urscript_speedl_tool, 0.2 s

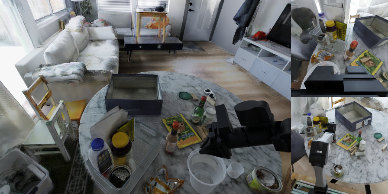R 223 446 273, -75 62 22, 28 0 96, 5. Camera 583, 3 62 79, 100 -5 0

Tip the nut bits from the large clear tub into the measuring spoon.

speedl(in_tool([-0.024, 0.001, 0.019, 0.05, 0.15, 0.12]), a=5)
rq_move(255)
